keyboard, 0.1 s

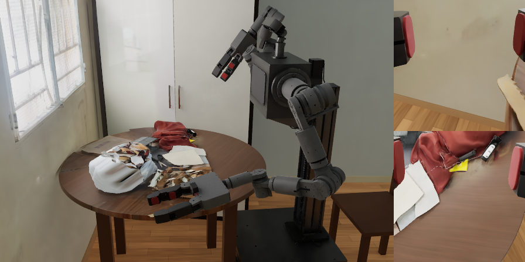R 136 498 2305, -58 81 -6, 43 37 82, 106. L -164 815 1355, -94 19 -29, -30 0 96, 106. Camera 880, 0 34 94, 100 0 0

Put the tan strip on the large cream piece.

L> d11 f4 w16 e2
